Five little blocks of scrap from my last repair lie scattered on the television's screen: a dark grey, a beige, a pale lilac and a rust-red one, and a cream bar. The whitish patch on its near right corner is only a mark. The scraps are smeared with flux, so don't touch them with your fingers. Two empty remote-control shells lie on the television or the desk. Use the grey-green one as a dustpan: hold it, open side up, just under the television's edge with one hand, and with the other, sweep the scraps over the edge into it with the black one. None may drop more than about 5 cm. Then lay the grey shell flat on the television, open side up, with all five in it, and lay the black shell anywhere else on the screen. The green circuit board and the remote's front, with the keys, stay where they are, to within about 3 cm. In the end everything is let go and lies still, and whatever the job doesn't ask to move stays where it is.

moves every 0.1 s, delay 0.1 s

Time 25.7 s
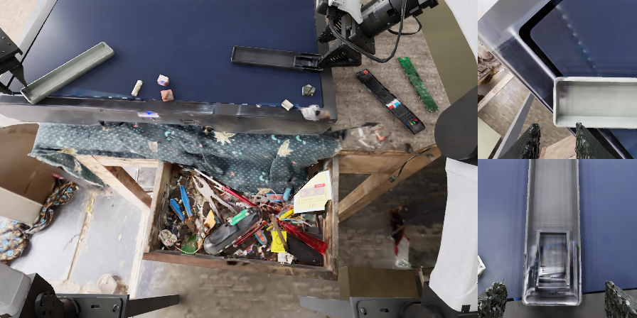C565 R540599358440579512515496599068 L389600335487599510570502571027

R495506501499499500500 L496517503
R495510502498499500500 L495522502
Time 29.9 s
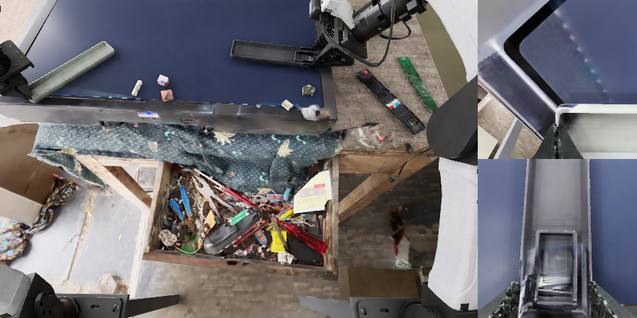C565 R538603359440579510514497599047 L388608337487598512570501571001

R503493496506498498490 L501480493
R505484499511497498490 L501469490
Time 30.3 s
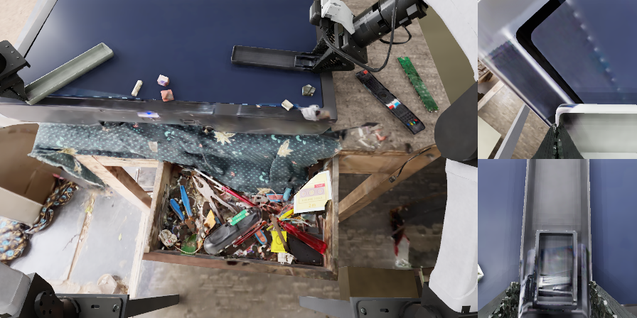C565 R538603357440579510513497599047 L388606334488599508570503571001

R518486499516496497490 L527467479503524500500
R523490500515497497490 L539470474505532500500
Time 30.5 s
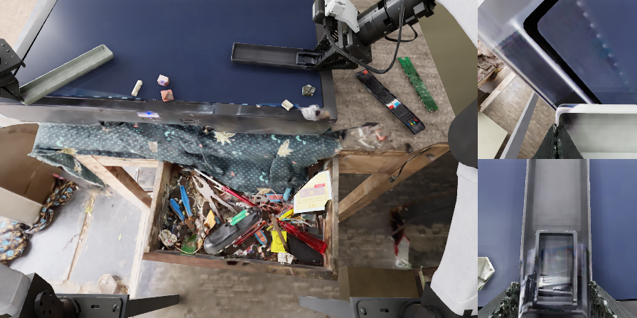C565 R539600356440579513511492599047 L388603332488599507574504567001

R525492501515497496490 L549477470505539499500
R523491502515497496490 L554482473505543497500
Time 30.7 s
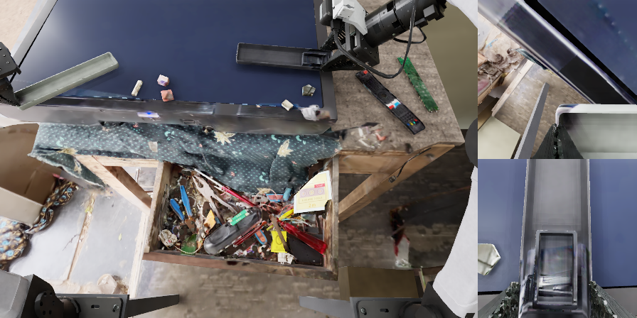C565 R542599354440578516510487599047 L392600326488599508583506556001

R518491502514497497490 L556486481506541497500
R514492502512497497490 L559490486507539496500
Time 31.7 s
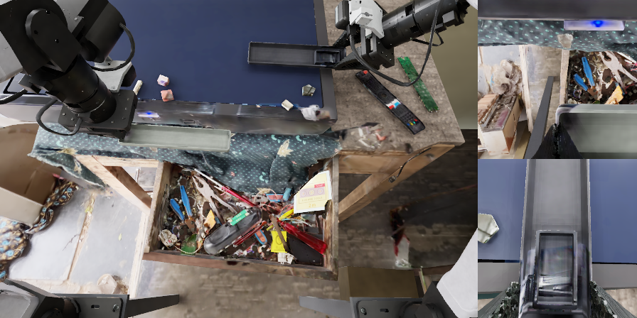C565 R547597354441577524506475597047 L442604312497599512600504494001

R502500501 L584509518507497495500
R502501501 L583503521509497494500
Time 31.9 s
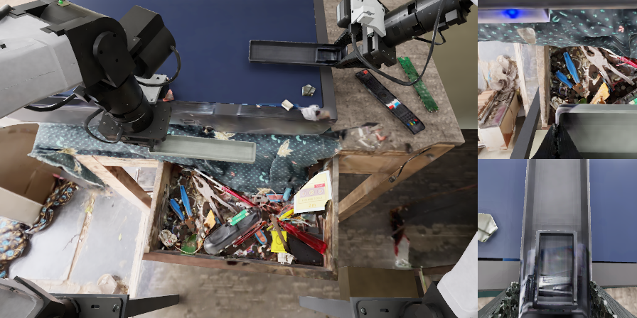C565 R547596354441577525506474596047 L454610311496600508599505491001

R502502500 L574499522509496494500
R501502500 L565498520508496495500
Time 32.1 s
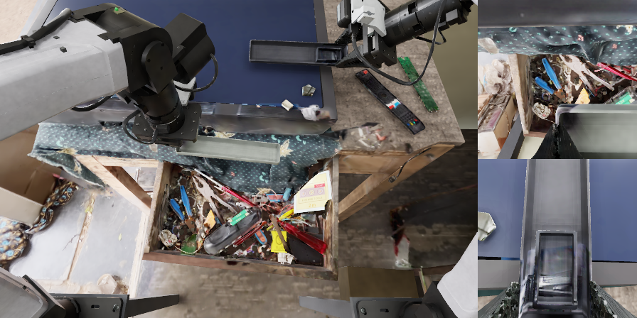C565 R548596355442577525506473596047 L469613312497599510599504490001

R501502500 L549495517507496495500
L537493515506496496500
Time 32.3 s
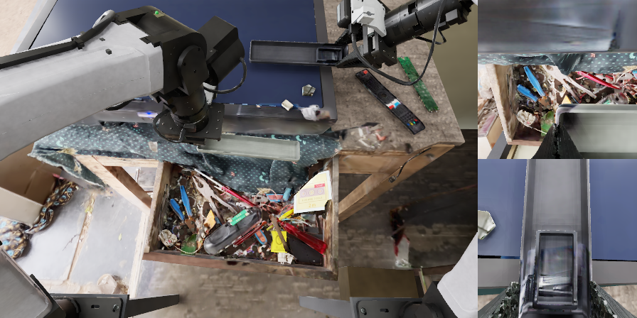C565 R548596355442577526506473596047 L478615315497599512599504490001

L523491511505496496500
L517491508504497497500
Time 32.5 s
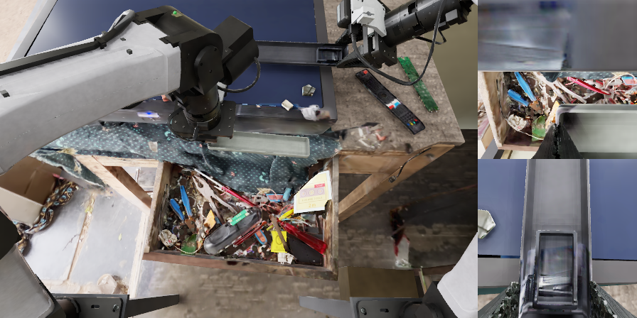C565 R548596355442577526506473596047 L481615316498599514600503491001

L512492505503498497500
L512492504503499497500
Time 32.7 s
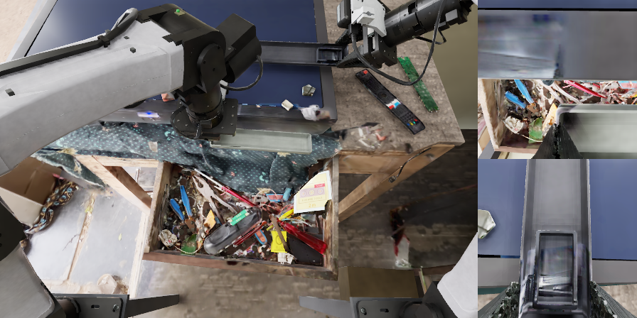C565 R548596355442577526506473596047 L482615317498599514600503493001

L512493504503499498500
L512493504503499498500
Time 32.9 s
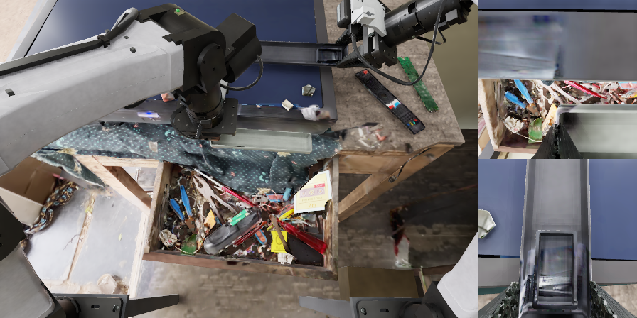C565 R548596355442577526506473596047 L482614317499599514600502493001

L511494503503499498500
L506497501
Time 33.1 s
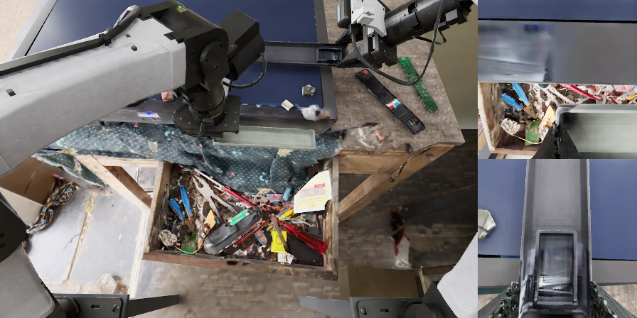C565 R548596355442577526506473596047 L484613318500599516600501494001

L502499501
L501499502
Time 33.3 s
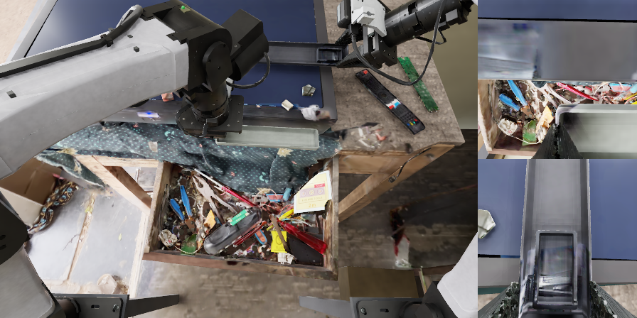C565 R548596355442577526506473596047 L485613317500599516600501494001

L501499502
hold
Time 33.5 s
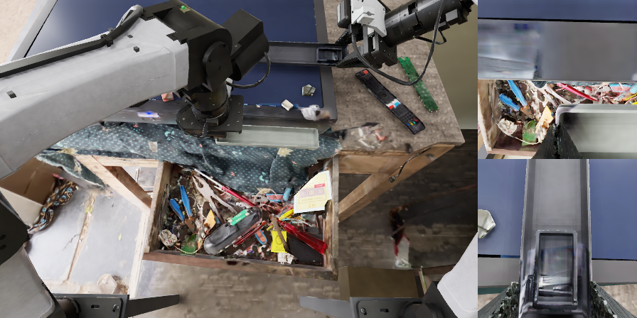C565 R548596355442577526506473596047 L485613317500599517600501494001

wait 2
R499503499 L501500502
R499505498 L501500503
R499509496 L501500506
R498514494 L501500508
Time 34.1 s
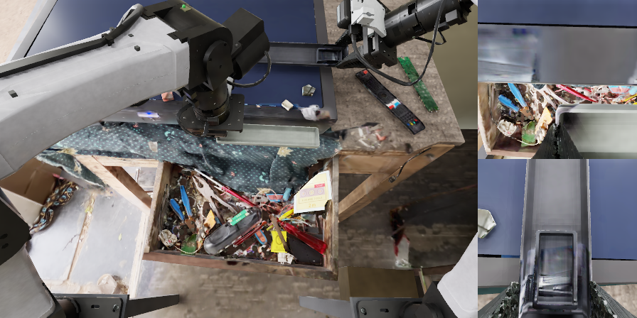C565 R548597355442578525506473596047 L485613318500599517600501494001

R498512495 L500500509
R498507496504500500490 L499500508
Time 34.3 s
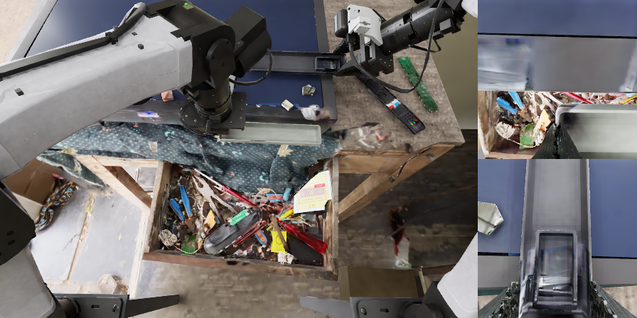C565 R548602352442579522506477597047 L486613319501598518600500494001

R497501498506500499490 L498501506
R498502496505500497490 L496501505
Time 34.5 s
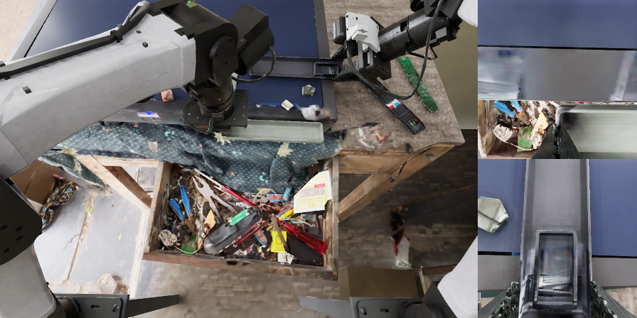C565 R548603352442578522506477597047 L487613320501598518600500494001

R497505494503500497490 L494501502
R499507491502501496490 L493501501
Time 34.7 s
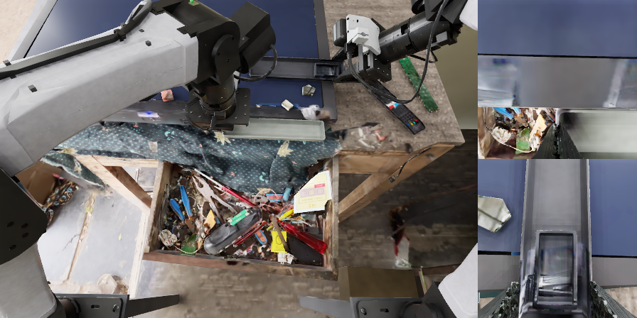C565 R548603351442578524506475597047 L488613321502598519600499494001

R498508482501501496490 L492500500
R498508474500501495490 L493500500
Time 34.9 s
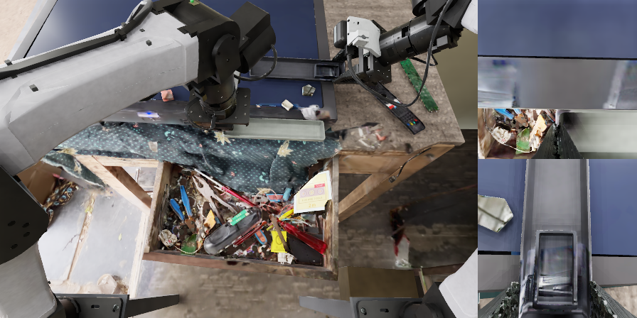C565 R548603351442577526507473596047 L488613321502598519600500494001

R497508467499500495490 L493501500
R496507463499499496490 L494500500
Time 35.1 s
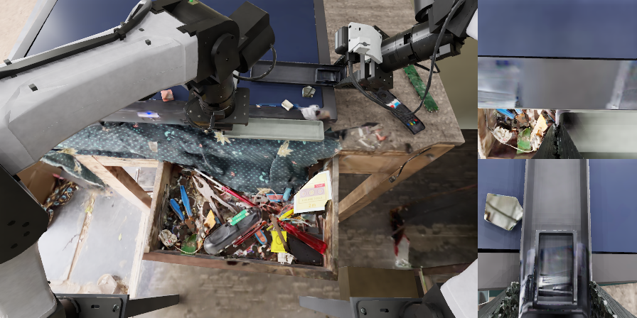C565 R548604346443577527508472596047 L487613321501598518600500494001

R495507463499499496490 L497500500
R495507464500499497490
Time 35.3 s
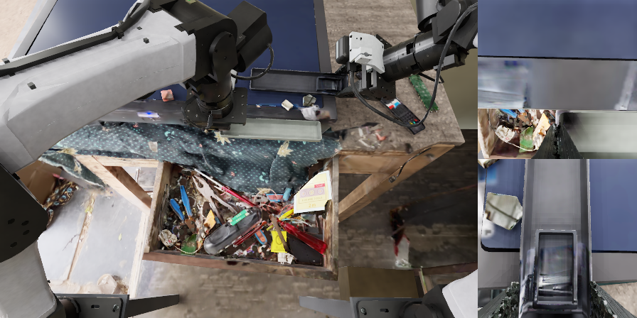C565 R548604340444578527508473596047 L486613321500598517600501494001

R495507469500499497490
R495506474
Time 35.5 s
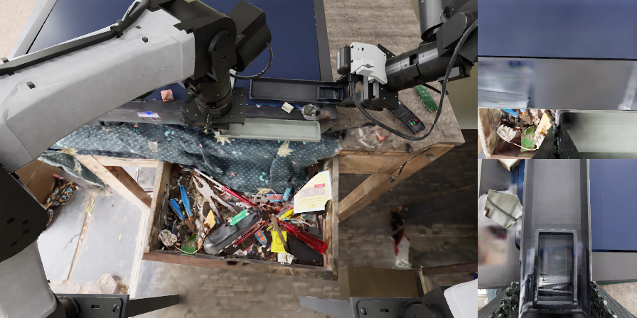C565 R548604335444578527508473596047 L486613321500599517600501494001

R495505479
R496504480
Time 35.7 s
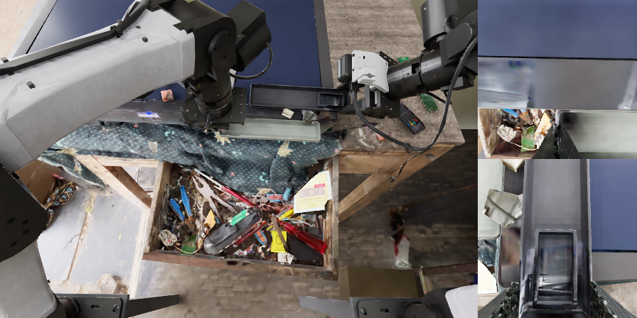C565 R547604332444578527508472596047 L486613321500599517600501494001

R496502481499498499490
R497499483500498500490
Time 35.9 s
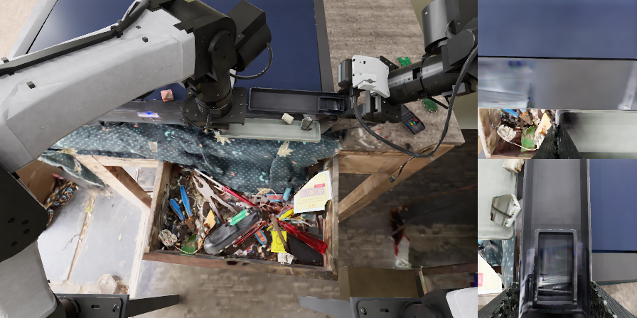C565 R547604328445579527508472596047 L486613321500599517600501494001

R496498486
R496497487
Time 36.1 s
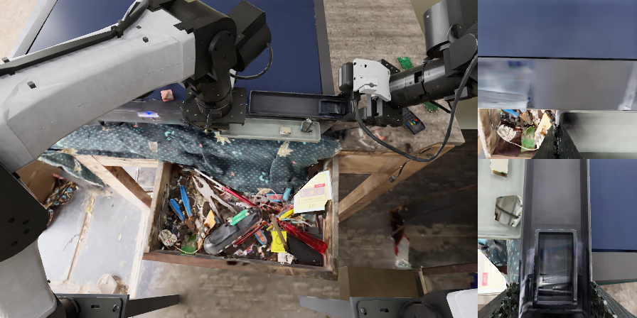C565 R547604327445579527508473596047 L486613321500599517600501494001

R496497491
R496498492
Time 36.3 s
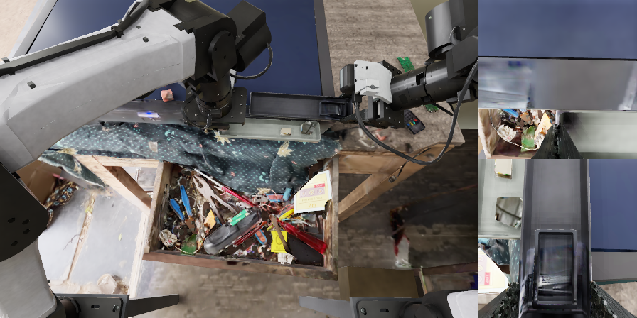C565 R547603326444579528508472596047 L486613321500599517600501494001

R496500492
R496500493
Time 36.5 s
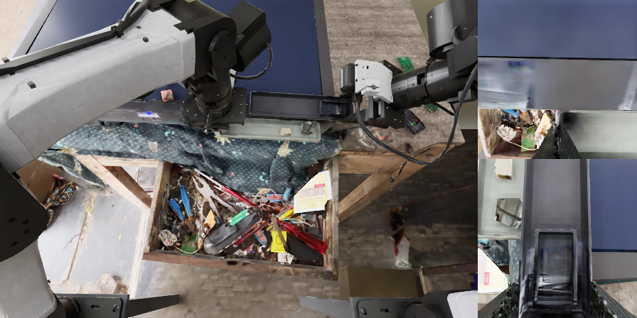C565 R547603326444578528508472596047 L486613321500599517600501494001

R496500493
R496500493
R496500493
R497500495
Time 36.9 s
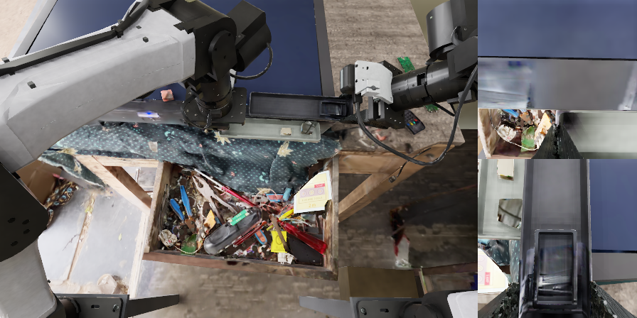C565 R547603325444578528507471596047 L486613321500599517600501494001

R498500497
hold
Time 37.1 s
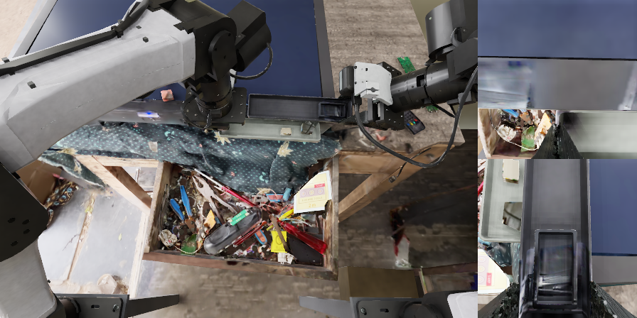C565 R546603325444578527506471596047 L486613321500599517600501494001

hold
hold
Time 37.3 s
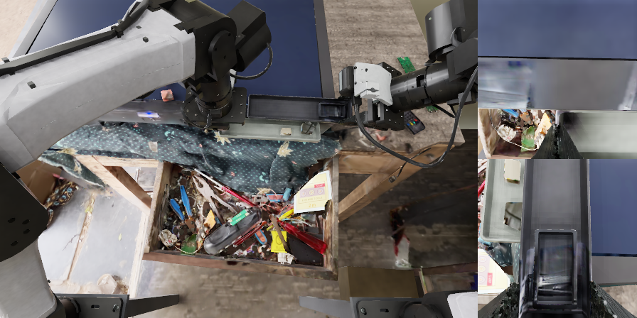C565 R546603324444579527506472596047 L486613321500599517600501494001

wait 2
R500497502499500501490 L499500499
R500494504 L497500499
R500486509 L494500497
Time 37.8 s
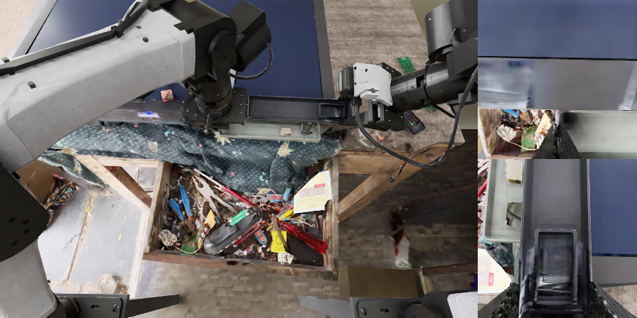C565 R546603324444579526506473596047 L486613321500599517600501494001

R501478515501500502490 L490500495
R496476525 L482501494
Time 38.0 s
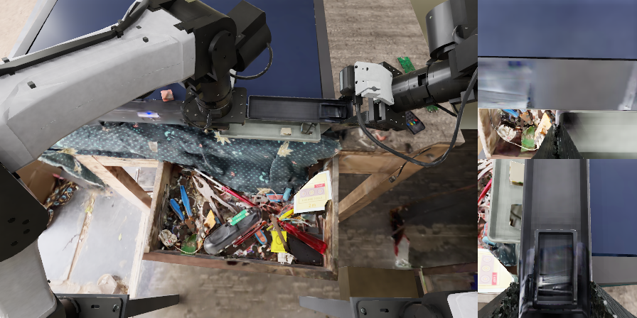C565 R546600324444579526506472596047 L486613321500599517600501494001

R492482529 L475499494
R479492539499500501490 L468492498
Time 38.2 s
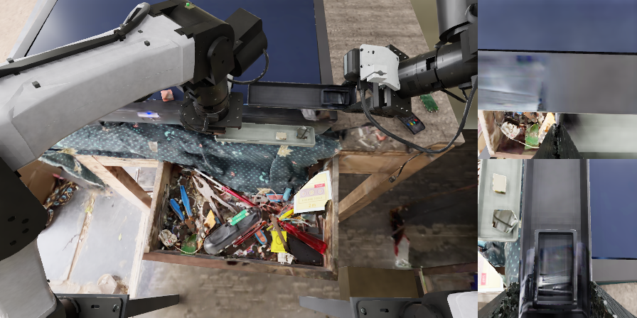C565 R546596327444578529506469595047 L484615320498599515600503494001

R468497546499500501490 L464486501504501496500
R457501550500502500490 L462485502504502496500
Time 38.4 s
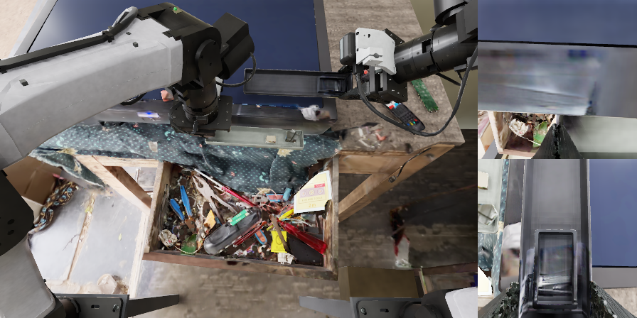C565 R542592333443577529504468595047 L477617320496599513600505495001

R454503552501504499490 L462487501503503496500
R449504548503505499490 L463490500503503496500
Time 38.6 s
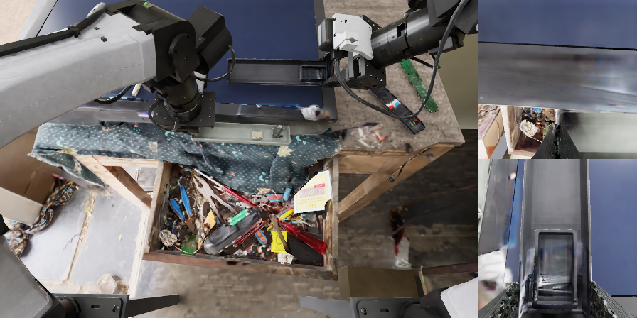C565 R536592338442577527502468595047 L472615321496599514600504496001

R445503547505506499490 L463493499503504497500
R440503545506507499490 L464493499503504497500
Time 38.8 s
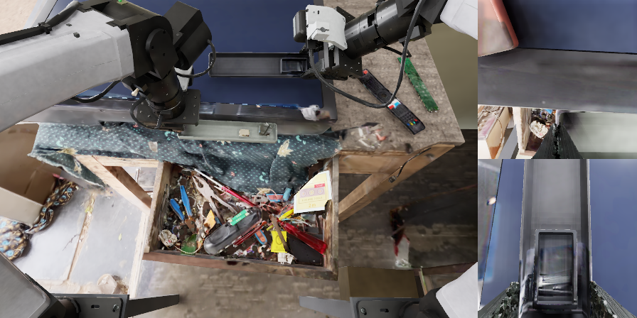C565 R528592343442577527501468595047 L465615322496599514600504497001

R438502545507507500490 L465492499503504496500
R438505542508507500490 L465492499503504496500
